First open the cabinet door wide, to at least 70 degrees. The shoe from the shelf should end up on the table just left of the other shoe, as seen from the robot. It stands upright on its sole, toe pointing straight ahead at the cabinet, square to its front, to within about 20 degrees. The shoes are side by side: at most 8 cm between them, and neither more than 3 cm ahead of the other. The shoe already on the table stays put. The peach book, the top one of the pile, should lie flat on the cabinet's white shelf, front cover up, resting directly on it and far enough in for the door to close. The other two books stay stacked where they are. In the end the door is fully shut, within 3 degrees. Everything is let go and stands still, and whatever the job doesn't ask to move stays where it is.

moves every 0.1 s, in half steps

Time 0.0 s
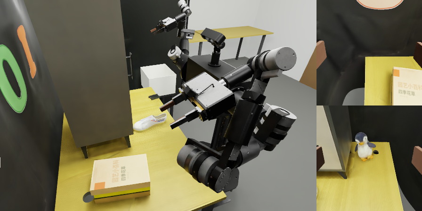C534 R489582607412538470467498594075e554601695 L500582353413539471469501595074e535614330

R498500480
R495500458
R491502421502500494500
R489502390503500492500
R489504380505502493495
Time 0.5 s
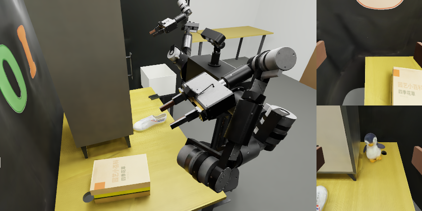C534 R487581587413540470467499594073e561583686 L500582353413539471469501595074e535614330

R488504377505502493495
R488504377503502492500
R488504377503502492500e528380383
R486504376505500493500e520390374
R486504376504500495500
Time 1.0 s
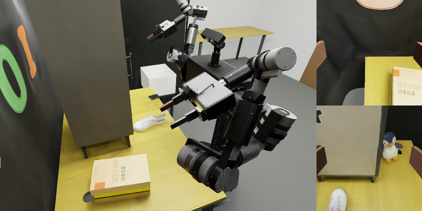C534 R484581553416546471467499594071e568551656 L500582353413539471469501595074e535614330

R488504375502502494495
R488502375503502492495
R488502375503500492500
R486504375502500494500
R486504375502502494500
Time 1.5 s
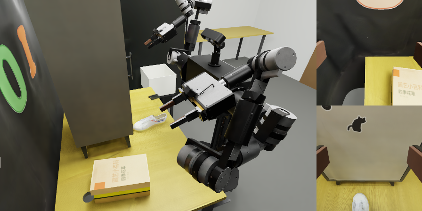C534 R481581519418550472467500594066e564534621 L500582353413539471469501595074e535614330

R489504373502502494500
R489504373502500494495
R487504373503500492495
R488504375503500492495
R489504378502500494500
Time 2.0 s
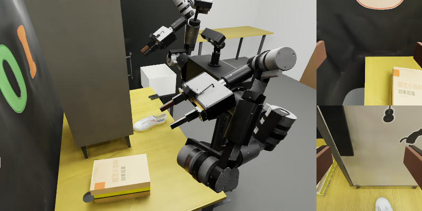C534 R478581485421555473468500595060e555530589 L500582353413539471469501595074e535614330

R491504410
R492504442503500497500e455506446
R497502473e464502477
R501502492
hold
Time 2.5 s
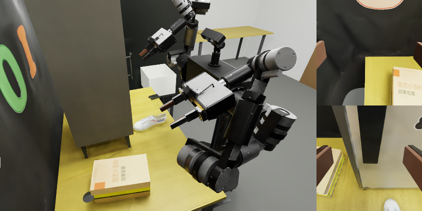C534 R477581475422557474468499595059e548531577 L500582353413539471469501595074e535614330

hold
R490504499
R480506495
R465512490 Le517494481
R451516487e450502487 Le521494477
R448520486e439502487
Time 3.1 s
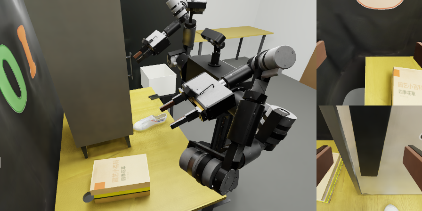C534 R468584472422557474468499595059e542532574 L501582353413539471469501595074e537613327

R448520484
R462514489
R474510495 Le517494481
R488506498500500500495e477502500 Le517494482
R496502501500500500495e482500502
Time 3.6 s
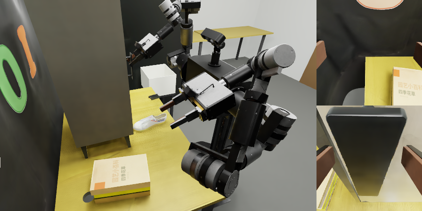C534 R461587470422557474468499595057e534532572 L501582353413539471469501595074e538613326

R500500500498500499489
R500500500500500500489
R500500500500500500489
R500500500500500500489
R500500500500500500489
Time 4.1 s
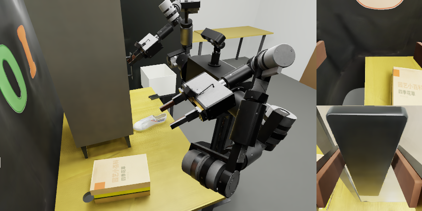C534 R461587470422557473467500595036e533532572 L500582353413539471469501595074e539613325

R500500500500500500489
R500500500500500500489
R500500500500500500489
R500500500500500500495
R500500500500500500495
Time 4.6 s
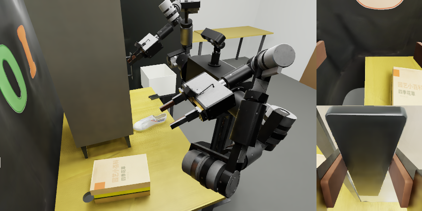C534 R461587470422557473467500595030e533532572 L500582353413539471469501595074e539613325

R505500504500498500495
R513500506500496500505
R527500514500490500500
R538500518500484500500e490488554
R553498529500478500500e488486576
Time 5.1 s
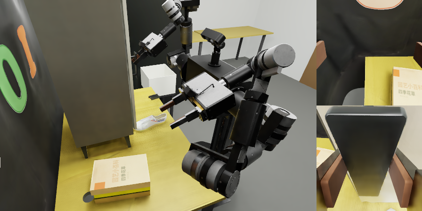C534 R468587474425557466459500591030e533531582 L500582353413539471469501595074e539613325

R563498537500472500500
R573500551500468500500 Le510496491
R579500559500464500500 Le510496489
R578498567500464500500 L500502519500504500500
R574498572500464500500 L500502542499508502500
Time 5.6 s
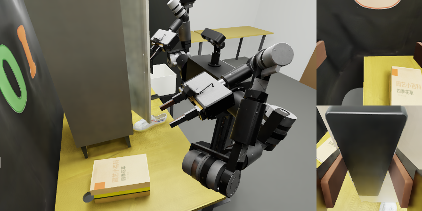C534 R487587489439557445432500574030e529531613 L500583356412539473471501596074e538612327

R569498577500462500500 L499506582499514502500
R563498581500462500500 L499508614499518502500
R557500585500462500500 L497508624499520504500
R551498590500462500500 L498508626499522504500
R544498592498462499500 L497512626499522504500e466480569
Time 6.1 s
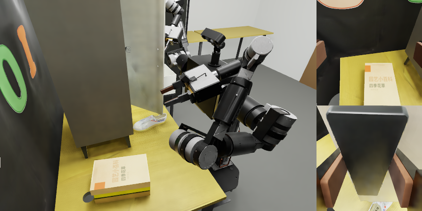C534 R502587511462557427411499545031e516545648 L500585386408537489488500599074e526607345

R539498594499462497500 L493512625499520504500e471486564
R532500598501462498500e449608609 L487516623499520502500
R525498600498464499500e463614601 L485520624499522502500
R516498601498464499500 L481524621499522502490
R510498601499462497500 L476526619501520503490
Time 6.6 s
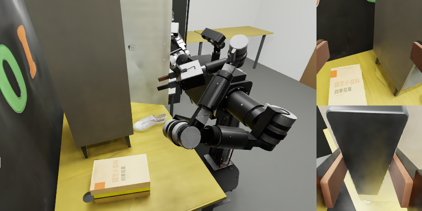C534 R509587538490558419401499512031e503574674 L496589419406533507507500600067e518608363

R501498600499462497500 L471528619501520503489
R494498602498464499500 L471532619500520500492
R487498599498464499500 L472532617500520500491e491518531
R482498593499466497500 L470532617499520502493e495514521
R482498576499472497500 L470532612499520502491
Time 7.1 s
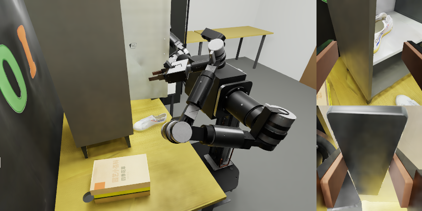C534 R507587562515557420402499481031e500597685 L489595448408531523524500597054e515615374

R481498561499476497500 L471532613500520500493
R486500540500484500500 L479526584498514499494e499502515
R492500523500492500500 L487520555500508500500e504484495
R498500512 L492510523
L497506503
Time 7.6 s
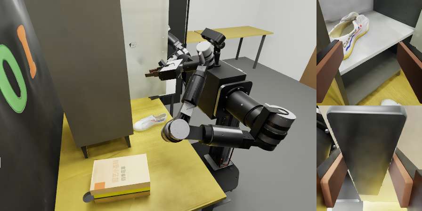C534 R504587571525557422405499469031e500602687 L484600467411530533535500594045e514617379

hold
L500504500
L499504502
hold
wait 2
L487506506498494493500
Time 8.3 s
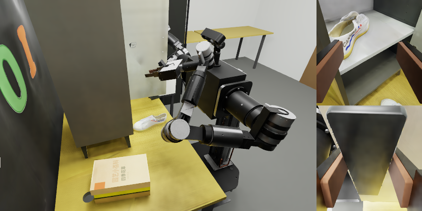C534 R504587571525557422405499469031e500602687 L484600467411530533535500594044e514617379

L476510513498486489500
L455516527496474480513e506438549
L436524539495464471513e514418570
L431522540494462468515
L429524539494462468511
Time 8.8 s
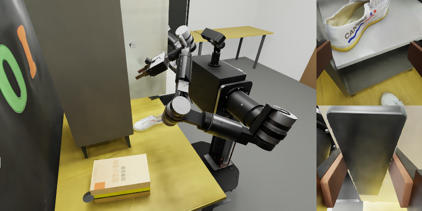C534 R504587571525557422405499469031e500602687 L468606475416553505505498600066e517601396

L426524531496470475510e534412560
L421520521496476480506e548390538
L412516503498484489500
L407512493499490497500
L407518489
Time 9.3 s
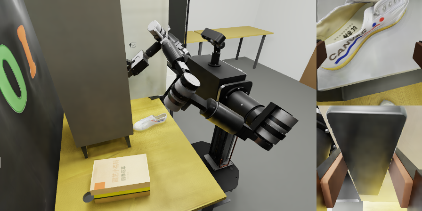C534 R504587571525557422405499469031e500602687 L448612479423564492490500600073e524584406

L408516485
L432514489
L455506491
L479502495
L494500498
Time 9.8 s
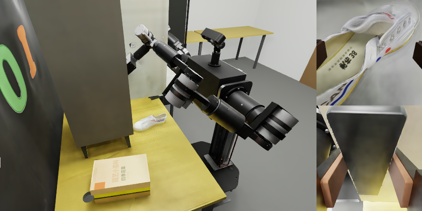C534 R504587571525557422405500469031e500602687 L432615477423564491489501599073e527580410

hold
hold
hold
hold
L498506499
L496514499
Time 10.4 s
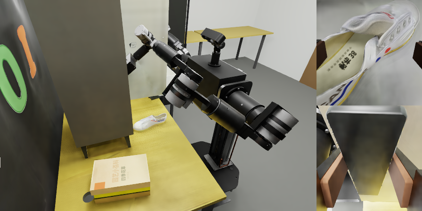C534 R504587571525557422405500469031e500602687 L432615477423564491489501599073e527580410

L492528499
L487536500
L488540498
L488542498
L490530499
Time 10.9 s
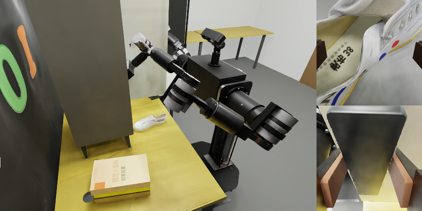C534 R504587571525557422405500469031e500602687 L429624477423564491489501599073e525584409

L494520500e502498501
L498510499e504492501
hold
hold
hold
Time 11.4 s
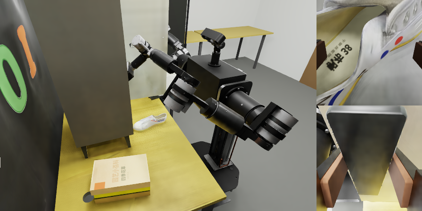C534 R504587571525557422405500469031e500602687 L428626477423564491489501599073e525584409

L500500500500500500484
L500500500500500500484
L500500500500500500493
hold
hold
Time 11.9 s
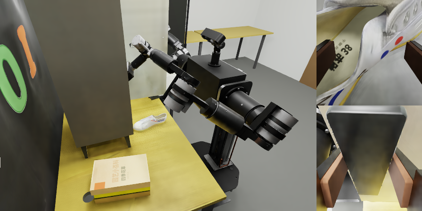C534 R504587571525557422405500469031e500602687 L428626477423564491489501599058e525583409

hold
hold
L503500503500502500482
L504500506500504500483
L506500506500504500474
L509502510500506500478
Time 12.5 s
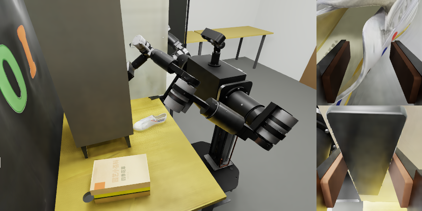C534 R504587571525557422405500469031e500602687 L429626478423563493492501600030e525583408

L511502510501506498475
L511500510501506498482
L511500510500506500483
L511500512500508500486
L506500515500508500486e505488498
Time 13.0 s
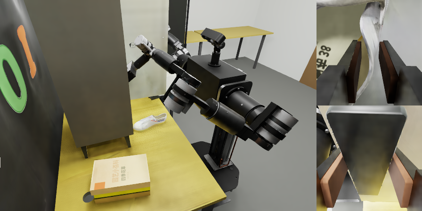C534 R504587571525557422405500469031e500602687 L432626480423564498498501600014e525582406

L499500516500508500486e505490504
L495498528500512500490
L494498540500516500490
L493498544500518500490
L491498545500518500490
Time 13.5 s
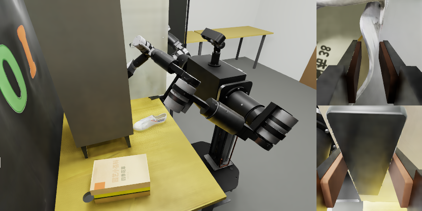C534 R504587571525557422405500469031e500602687 L430626490424564509512501599014e525583408

L495498534500512500490
L497500520500508500490
L498498506498504499516
L501500498500502500516
L500498494499500502531
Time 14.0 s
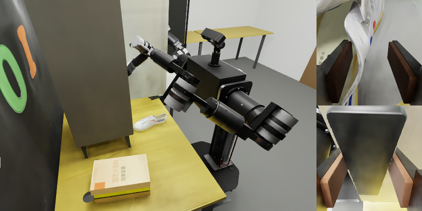C534 R504587571525557422405500469031e500602687 L430626494424564513517501598037e526583410

L503500492500500500522
L502500494500500500511
L501500496
L513482492
L525464490
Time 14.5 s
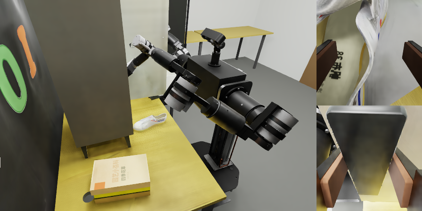C534 R504587571525557422405500469031e500602687 L432623492424564513517501599055e526580407

L534462493
L540468495501500503500
L530478498
L520486498e517474493
L511494499e511482498
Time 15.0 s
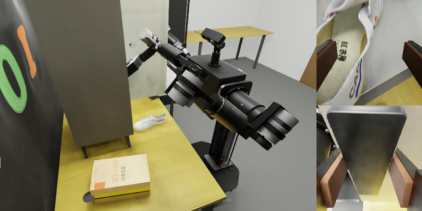C534 R504587571525557422405500469031e500602687 L440617491424563513517500599055e530574404

L503496499
hold
hold
L494496494500508500487
L488494485499514497487
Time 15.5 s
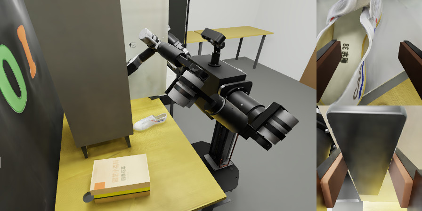C534 R504587571525557422405500469031e500602687 L439616490424563515520501598048e530573402

L488508487499512497491
L487522494501508498495
L488532498
L487536500
L489536502
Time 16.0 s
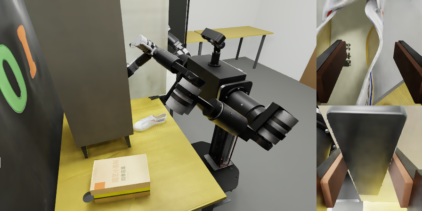C534 R504587571525557422405500469031e500602687 L436622489426564520526501597040e527578398

L490534503
L493526502
L495518502
L497508501
hold
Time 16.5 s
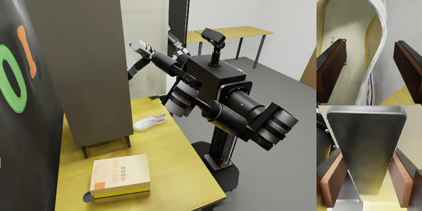C534 R504587571525557422405500469031e500602687 L434628489426564520526501597040e525580398

hold
hold
L500500500500500500460
L500500500500500500460
L500500500500500500482
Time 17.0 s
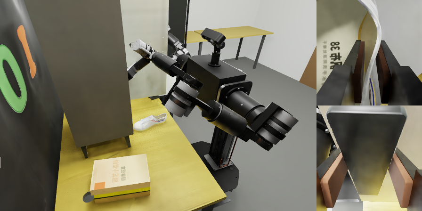C534 R504587571525557422405500469031e500602687 L434628489426564519526501597009e525580398

L500500500500500500492
L500500500500500500492
L500500500500500500492
L502494501
L506488500
L511476499
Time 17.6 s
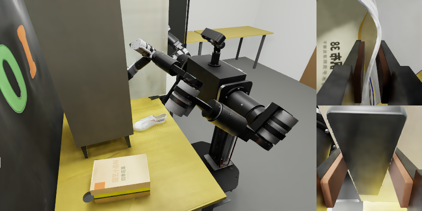C534 R504587571525557422405500469031e500602687 L435627489426564519526500597009e525580398

L513466500
L509470499
L504480499
L502490501
hold
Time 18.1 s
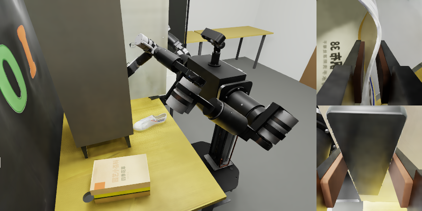C534 R504587571525557422405500469031e500602687 L437621489426564519526500597009e527577398

hold
hold
L520494498
L539488499500502500492
L572478500498504499492
L602472499499506497492
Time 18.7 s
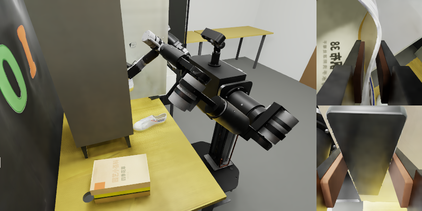C534 R504587571525557422405500469031e500602687 L446619489427565520527501596009e530573395

L613476492499508496492
L613484484498510493492
L616490477496512492492
L617496473496512492492
L613500474497512490492e513492450
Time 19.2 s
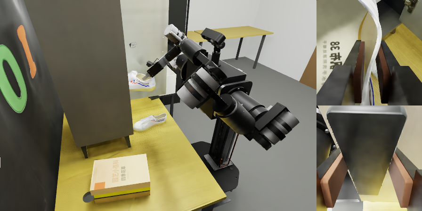C534 R504587571525557422405500469031e500602687 L480616484434571526538502593009e538563382

L610500475497512490492e509498455
L596520480499508491492
L580538483499502491492
L552568491499496489492
L530590498499490489492
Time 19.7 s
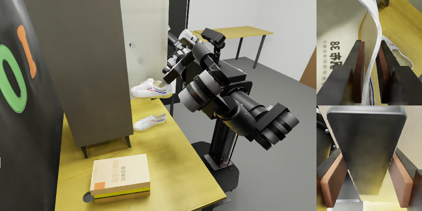C534 R504587571525557422405500469031e500602687 L501627480442577526540499592009e538564377

L516608501499486489492
L507618505499484491492e462540544
L504620506499484491492e458548549
L508622507499484489492
L504622506501478490492
